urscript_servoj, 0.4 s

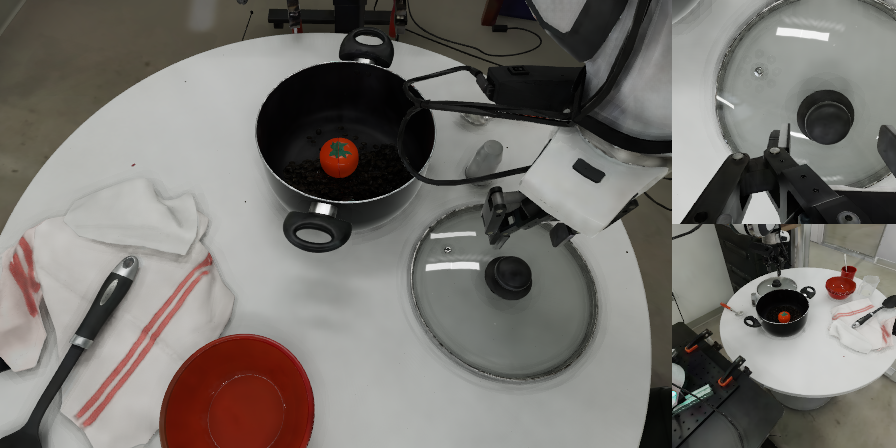R joints 15 55 -1 -80 2 135 12, 704 176 114, -1 1 -100, -1 100 1, 66. Camera 912 -44 560, -46 1 -89, 2 100 0
servoj([0.2601, 0.9550, -0.0249, -1.3974, 0.0290, 2.3613, 0.2173])
rq_move(65)

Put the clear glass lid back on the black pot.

servoj([0.2716, 1.0499, -0.0359, -1.2590, 0.0261, 2.3154, 0.2547])
rq_move(64)
